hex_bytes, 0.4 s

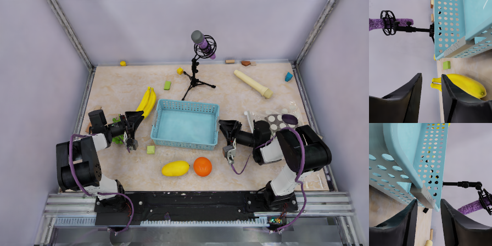R 135 876 470, -90 18 40, -10 -97 22, 30. L -213 834 500, 91 14 38, -5 97 -23, 27. Camera 964, -3 87 48, 100 3 0

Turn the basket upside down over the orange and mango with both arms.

80180887C800800800A7F800800800800800800B31
